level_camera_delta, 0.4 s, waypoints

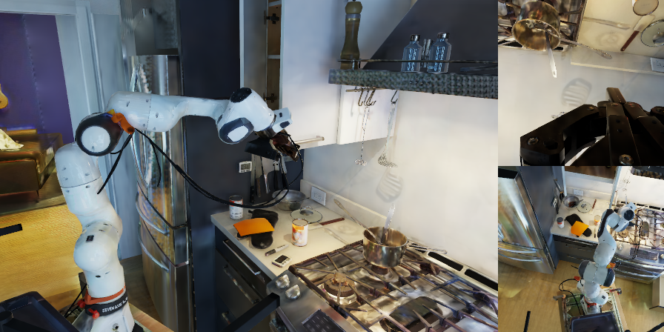R 168 344 1199, 57 70 43, -62 2 79, 0. Camera 842, 0 30 95, 100 0 0

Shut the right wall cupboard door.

R499460558504494499501
